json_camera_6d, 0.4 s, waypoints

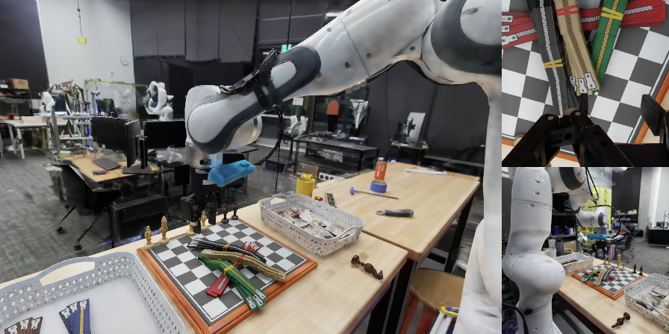R -118 152 628, -3 97 24, -52 19 -83, 51. Camera 443, 6 -97 -24
{"arm": {"position": [-0.118, 0.152, 0.628], "rotation": [0.855, 0.145, -0.498, -0.518, 0.188, -0.834], "gripper": 0.051}}

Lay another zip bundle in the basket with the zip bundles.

{"arm": {"position": [-0.060, 0.142, 0.683], "rotation": [0.885, 0.166, -0.436, -0.462, 0.186, -0.867], "gripper": 0.051}}
